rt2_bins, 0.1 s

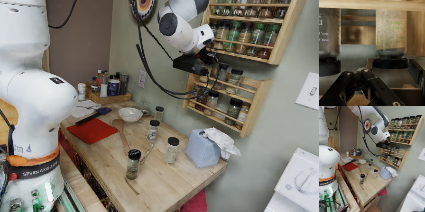R 678 -79 439, 95 4 -31, -4 100 0, 59. Camera -99 -521 510, 70 62 -36, 70 -69 17

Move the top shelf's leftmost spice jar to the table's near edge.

0 128 128 128 128 128 128 81
